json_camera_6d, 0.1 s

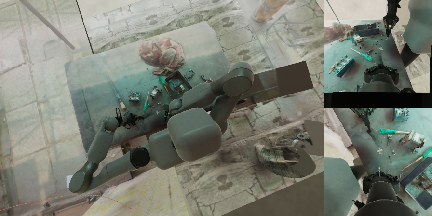R 70 46 1114, -6 17 98, 12 -98 17, 8. L -152 74 1141, 67 -13 73, 35 92 -16, 0. Camera 1145, -1 -17 -98
{"right": {"position": [0.070, 0.046, 1.114], "rotation": [-0.991, -0.124, -0.041, 0.115, -0.978, 0.174], "gripper": 0.008}, "left": {"position": [-0.152, 0.074, 1.141], "rotation": [0.652, -0.368, -0.663, 0.353, 0.921, -0.164], "gripper": 0.000}}

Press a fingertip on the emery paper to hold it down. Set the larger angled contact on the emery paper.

{"right": {"position": [0.071, 0.046, 1.115], "rotation": [-0.992, -0.122, -0.039, 0.114, -0.979, 0.168], "gripper": 0.001}, "left": {"position": [-0.152, 0.074, 1.141], "rotation": [0.652, -0.368, -0.663, 0.353, 0.921, -0.163], "gripper": 0.000}}
